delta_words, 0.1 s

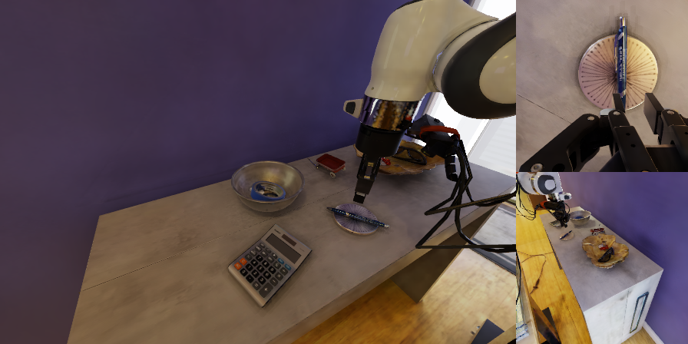R 230 297 366, 0 100 0, -51 0 -86, 26. Camera 382, -1 53 84, 100 2 0

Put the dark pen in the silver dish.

R right 1 down 5 away 1 tipaway 0 open 1
